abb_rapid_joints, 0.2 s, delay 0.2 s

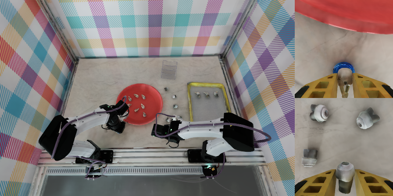R joints 73 82 40 -45 22 97, 122 -118 43, 37 -7 -93, -40 -91 -9, 21. L joints -38 78 36 -46 0 -13, 157 185 29, 3 -2 -100, -42 -91 1, 17. Camera -168 -3 946, 50 2 -86, -1 -100 -2
T_ROB_R: MoveAbsJ [73.3,81.7,39.7,-45.5,22.0,97.4], vmax, fine, tool0;
T_ROB_R: g_MoveTo 20.7;
T_ROB_L: MoveAbsJ [-37.6,77.7,36.0,-45.7,-0.1,-12.6], vmax, fine, tool0;
T_ROB_L: g_MoveTo 16.9;

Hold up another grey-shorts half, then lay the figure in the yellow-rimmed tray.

T_ROB_R: MoveAbsJ [65.7,68.0,33.1,-20.6,20.6,49.5], vmax, fine, tool0;
T_ROB_R: g_MoveTo 0.0;
T_ROB_L: MoveAbsJ [-36.2,84.8,56.2,-62.6,11.4,-6.3], vmax, fine, tool0;
T_ROB_L: g_MoveTo 0.0;
